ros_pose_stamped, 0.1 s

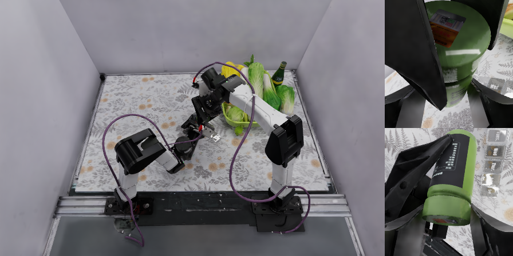R 313 -14 178, 17 45 -88, 56 -77 -29, 50. L 348 16 128, 93 -36 9, -26 -81 -53, 49. Camera -197 11 943, 52 3 -85, 0 -100 -3
right_pose: {position: {x: 0.3133, y: -0.0140, z: 0.1777}, orientation: {x: -0.930, y: -0.271, z: -0.149, w: 0.198}}
right_gripper: {position: 0.0500}
left_pose: {position: {x: 0.3485, y: 0.0160, z: 0.1277}, orientation: {x: -0.602, y: 0.303, z: -0.735, w: 0.074}}
left_gripper: {position: 0.0494}

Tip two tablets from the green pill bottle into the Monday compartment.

right_pose: {position: {x: 0.3204, y: -0.0241, z: 0.2111}, orientation: {x: -0.923, y: -0.273, z: -0.188, w: 0.198}}
right_gripper: {position: 0.0072}
left_pose: {position: {x: 0.3501, y: 0.0217, z: 0.1206}, orientation: {x: -0.611, y: 0.308, z: -0.723, w: 0.096}}
left_gripper: {position: 0.0064}
